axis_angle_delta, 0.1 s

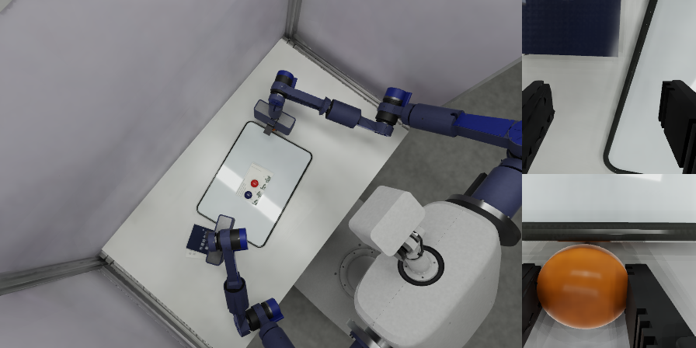R 596 -154 12, 0 0 -100, 98 21 0, 28. L 439 279 107, -1 0 -100, 44 -90 0, 40. Camera 380 164 1277, 10 -11 -99, -74 -67 0

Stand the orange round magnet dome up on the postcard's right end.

right position: 0.0 0.0 0.8; rotation: 0.34 -0.11 0.94 0.1; gripper: 2.0
left position: 0.0 -0.3 0.1; rotation: -0.83 -0.55 -0.02 0.5; gripper: 3.9
